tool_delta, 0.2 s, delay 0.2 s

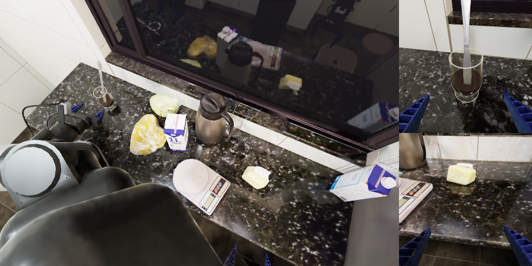R 173 749 -104, 28 34 90, 96 0 -29, 103. L -479 728 451, 23 32 92, 97 0 -25, 102. Camera 837, 0 91 41, 100 0 0

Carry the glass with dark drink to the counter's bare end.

R500500500500500500501 L501500498500500500501
